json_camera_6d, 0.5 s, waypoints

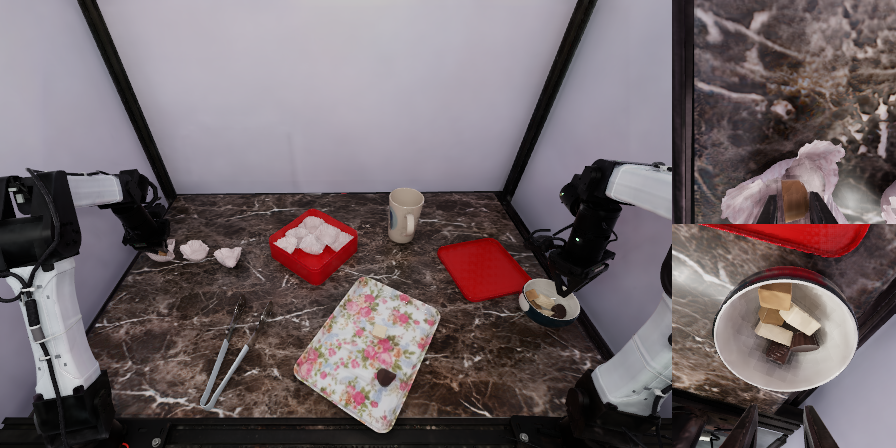R 477 132 661, 7 86 51, 90 -27 34, 31. L -482 69 883, -2 58 81, 99 -10 10, 22. Camera 652, -1 -76 -65
{"right": {"position": [0.477, 0.132, 0.661], "rotation": [-0.427, -0.437, 0.792, 0.902, -0.269, 0.337], "gripper": 0.031}, "left": {"position": [-0.482, 0.069, 0.883], "rotation": [-0.138, -0.806, 0.576, 0.990, -0.099, 0.098], "gripper": 0.022}}

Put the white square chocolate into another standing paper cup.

{"right": {"position": [0.478, 0.133, 0.661], "rotation": [-0.424, -0.434, 0.795, 0.904, -0.261, 0.339], "gripper": 0.031}, "left": {"position": [-0.433, 0.029, 0.822], "rotation": [0.090, -0.830, 0.551, 0.996, 0.066, -0.062], "gripper": 0.021}}
